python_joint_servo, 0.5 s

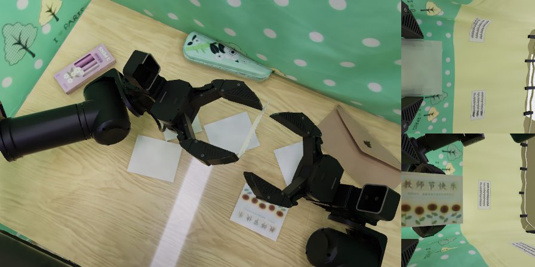R joints 10 -23 3 -96 -49 -13 86, 340 -104 222, 6 91 41, 100 -7 0, 108. L joints -27 31 -58 -90 54 -27 -53, 337 -94 262, -8 -91 40, -100 8 -1, 88. Camera 184 -72 765, 23 9 -97, 38 -93 0
right.servo_j([0.172, -0.398, 0.044, -1.676, -0.849, -0.222, 1.500])
right.gripper.move(0.108)
left.servo_j([-0.473, 0.537, -1.014, -1.576, 0.950, -0.476, -0.921])
left.gripper.move(0.088)

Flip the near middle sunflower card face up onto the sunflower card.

right.servo_j([0.162, -0.406, 0.094, -1.668, -0.847, -0.260, 1.466])
right.gripper.move(0.079)
left.servo_j([-0.472, 0.503, -1.012, -1.545, 0.954, -0.487, -0.925])
left.gripper.move(0.077)
